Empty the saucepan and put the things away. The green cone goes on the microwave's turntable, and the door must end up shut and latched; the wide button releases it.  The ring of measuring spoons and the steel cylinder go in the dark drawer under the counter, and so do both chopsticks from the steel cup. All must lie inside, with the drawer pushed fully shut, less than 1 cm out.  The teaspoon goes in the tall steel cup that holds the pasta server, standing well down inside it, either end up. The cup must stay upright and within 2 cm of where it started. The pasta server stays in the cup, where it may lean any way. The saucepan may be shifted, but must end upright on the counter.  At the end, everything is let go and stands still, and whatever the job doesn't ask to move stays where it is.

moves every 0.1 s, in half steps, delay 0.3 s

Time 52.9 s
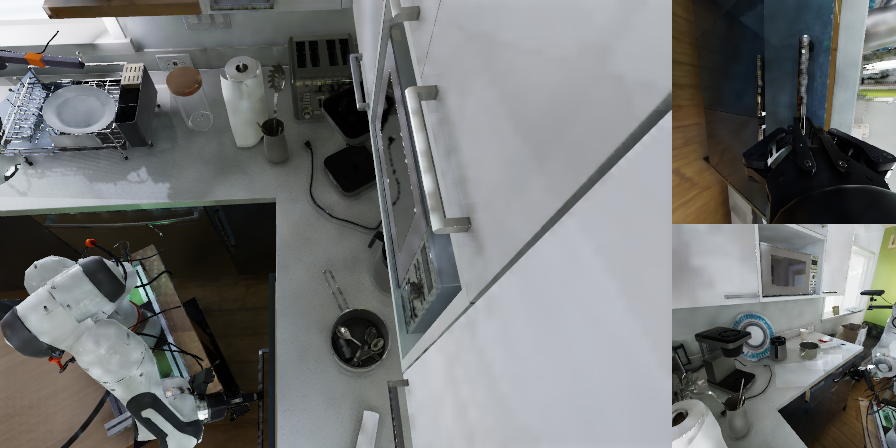C563 R446848285580554527556417503016e369705313

R426510496498500530490
R438510498498498530490
R431512498497500528490
R431512498499500527490
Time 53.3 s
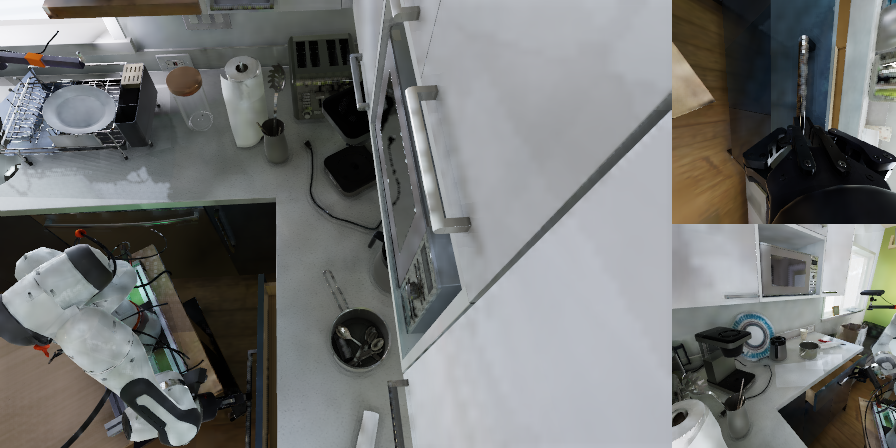C563 R435848284567569527571430504016e363701318

R437512499499500524490
R438512498497500514490
R448512498
R450512500
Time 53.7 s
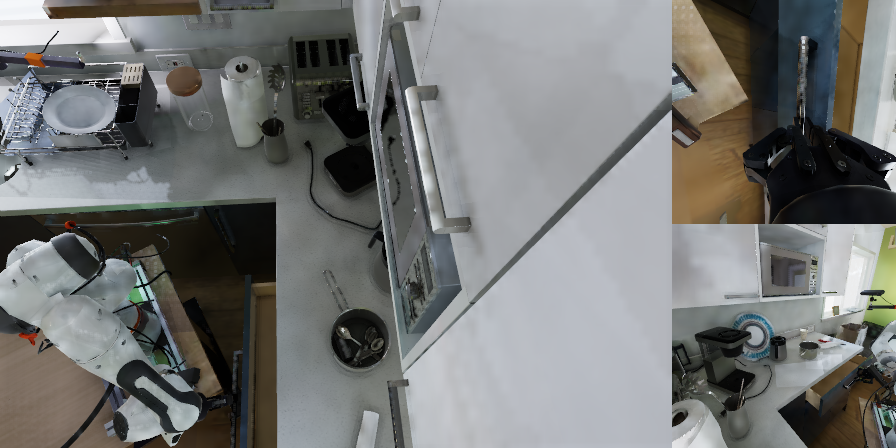C563 R424848283555580525582443505016e357699322

R462512501
R469512501
R472512502
R467512500
